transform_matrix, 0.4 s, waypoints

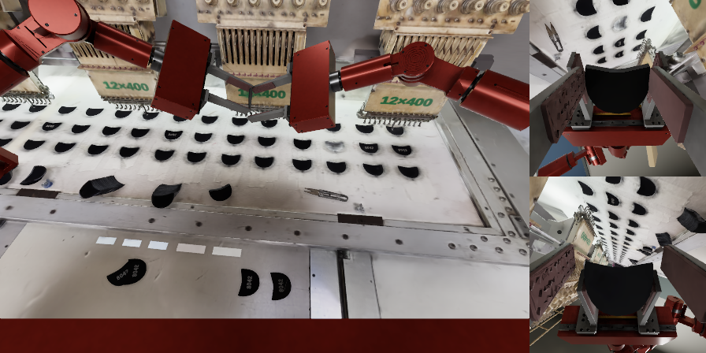R 583 20 202, 25 86 -45, -93 8 -36, 67. L 578 45 220, 14 -84 -53, 93 -8 36, 50. Base. Head 0 52. Camera 113 1 534, 62 0 -78, 0 -100 0
right matrix: 0.273 -0.929 0.249 0.583 -0.503 0.082 0.860 0.020 -0.820 -0.360 -0.445 0.202; gripper: 0.067
left matrix: 0.345 0.929 0.137 0.578 0.538 -0.076 -0.839 0.045 -0.769 0.363 -0.526 0.220; gripper: 0.050
base: 0.000 0.000 0.000
head: 0.000 0.901

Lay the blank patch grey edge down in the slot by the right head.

right matrix: 0.270 -0.930 0.248 0.584 -0.506 0.082 0.859 0.019 -0.819 -0.357 -0.448 0.201; gripper: 0.048
left matrix: 0.345 0.928 0.138 0.578 0.538 -0.075 -0.839 0.045 -0.769 0.364 -0.526 0.220; gripper: 0.047
